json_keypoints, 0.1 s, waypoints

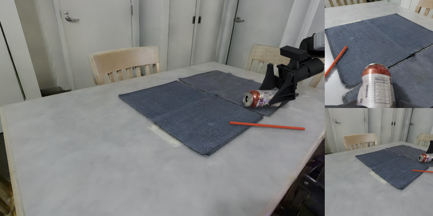R 417 -194 39, 50 76 -43, 84 -54 2, 74. Camera 198 513 310, 66 -59 -47, -65 -76 4
{"arm": {"points": [357.7, -284.8, 90.1, 377.6, -168.7, 37.8, 456.7, -219.4, 39.7]}}

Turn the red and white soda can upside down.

{"arm": {"points": [355.2, -282.4, 87.4, 374.7, -165.5, 36.8, 453.7, -216.3, 37.1]}}
